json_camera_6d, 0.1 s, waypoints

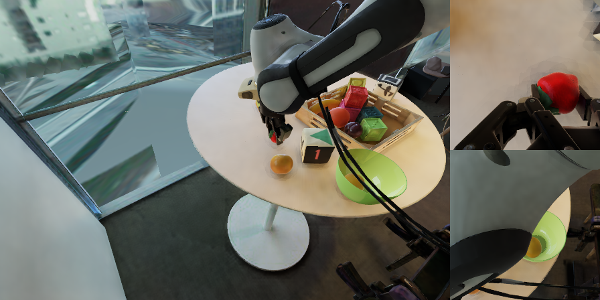R 161 -41 692, 22 63 74, 42 63 -66, 42. Camera 499, 0 -70 -72
{"arm": {"position": [0.161, -0.041, 0.692], "rotation": [0.882, -0.454, 0.130, 0.419, 0.626, -0.657], "gripper": 0.042}}

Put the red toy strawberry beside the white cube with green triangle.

{"arm": {"position": [0.162, -0.045, 0.707], "rotation": [0.892, -0.435, 0.118, 0.402, 0.650, -0.645], "gripper": 0.002}}
